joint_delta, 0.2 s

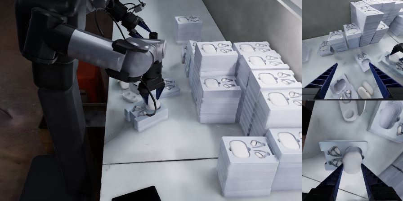R joints -79 -29 82 -86 -74 72 -133, 340 -9 97, -4 9 -100, 85 52 1, 56. L joints 24 35 27 -143 56 59 97, 343 312 269, 79 -23 -57, -28 -96 -1, 103. Camera 266 -1056 935, 5 78 -62, 100 -7 0

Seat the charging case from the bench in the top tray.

R497515495519494500499459
